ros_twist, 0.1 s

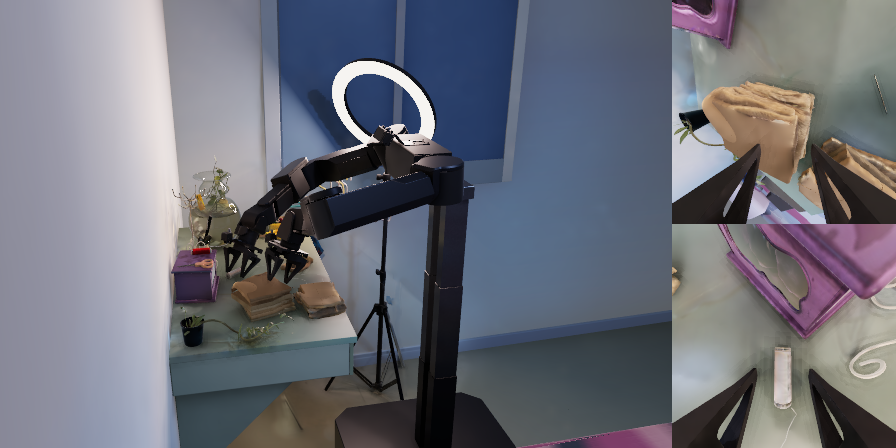R 647 -102 14, 41 38 -83, 66 -75 -2, 60. L 538 105 75, 38 19 -91, -81 -42 -42, 57. Base. Camera 715 1666 807, -20 -92 -34, -98 21 0

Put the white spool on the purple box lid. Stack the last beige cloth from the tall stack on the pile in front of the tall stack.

right_twist: {linear: {x: 0.017, y: -0.018, z: 0.001}, angular: {x: 0.00, y: -0.01, z: -0.04}}
right_gripper: {position: 0.017}
left_twist: {linear: {x: 0.000, y: 0.000, z: 0.000}, angular: {x: 0.00, y: 0.00, z: 0.00}}
left_gripper: {position: 0.014}
cmd_vel: {linear: {x: 0.000, y: 0.000}, angular: {z: 0.00}}
